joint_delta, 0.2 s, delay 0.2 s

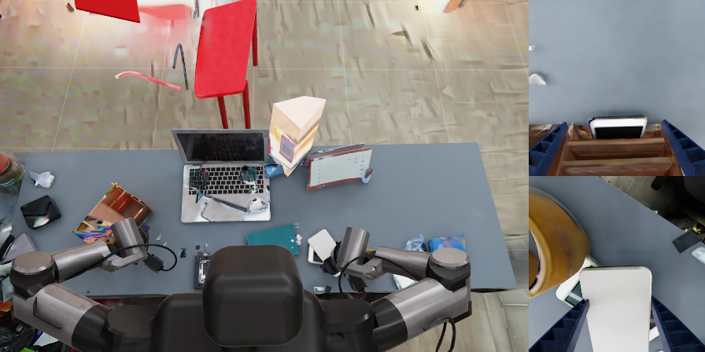R joints -42 -77 81 -118 135 -54 -51, 242 -293 35, 9 -3 -100, -50 86 -7, 67. L joints -47 74 -82 -108 -137 -59 -32, 306 394 43, 16 25 -95, -83 56 1, 101. Camera 0 -45 1351, 39 -1 -92, -3 -100 0

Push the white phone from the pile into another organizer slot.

R484493491472490475510459 L486503508419490433452499
